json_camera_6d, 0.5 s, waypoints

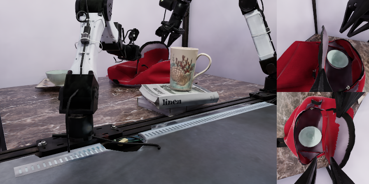R 133 -235 1180, -33 81 48, -72 -55 42, 33. L 3 -171 1163, 60 8 79, 78 14 -61, 2. Camera 269, -1 -97 -25
{"right": {"position": [0.133, -0.235, 1.180], "rotation": [-0.605, 0.203, -0.770, -0.723, -0.545, 0.424], "gripper": 0.033}, "left": {"position": [0.003, -0.171, 1.163], "rotation": [0.156, -0.988, -0.020, 0.781, 0.135, -0.610], "gripper": 0.002}}

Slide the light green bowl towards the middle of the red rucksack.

{"right": {"position": [0.133, -0.235, 1.180], "rotation": [-0.604, 0.205, -0.770, -0.725, -0.544, 0.423], "gripper": 0.034}, "left": {"position": [0.003, -0.212, 1.152], "rotation": [0.146, -0.988, -0.059, 0.787, 0.152, -0.598], "gripper": 0.000}}
